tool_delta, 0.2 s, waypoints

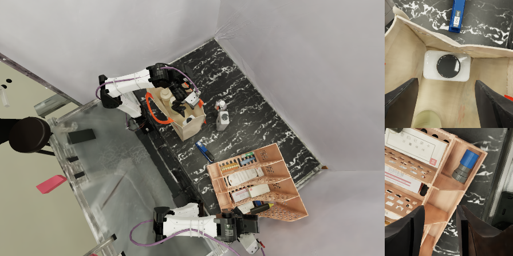R 200 856 -206, 41 86 -31, -72 10 -68, 33. L -17 785 290, 52 62 -58, -66 -14 -74, 56. Camera 1044, 0 97 25, 100 0 0

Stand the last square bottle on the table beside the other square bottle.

R491510535496493522499 L510498515497511522501
